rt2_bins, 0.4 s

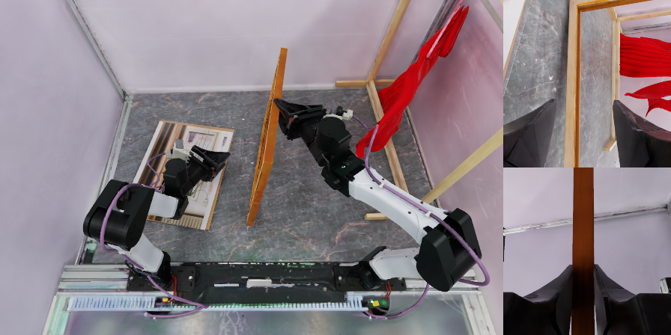R 371 -43 345, 92 39 -1, -8 16 -98, 20. L 356 132 105, 84 -50 -21, 2 -36 93, 58. Camera -163 10 952, 50 3 -87, 0 -100 -3

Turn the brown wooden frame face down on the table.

0 128 122 126 137 130 128 255 128 128 128 128 127 128 87
